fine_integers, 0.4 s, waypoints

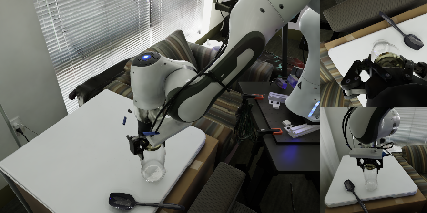R 617 245 133, -2 0 -100, 80 59 -2, 81. Camera 594 775 760, 0 -77 -63, -100 0 0
61677,24470,13285,-14065,-27848,139,8118

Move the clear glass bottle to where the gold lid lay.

61504,24544,12586,-14295,-27937,-69,4147
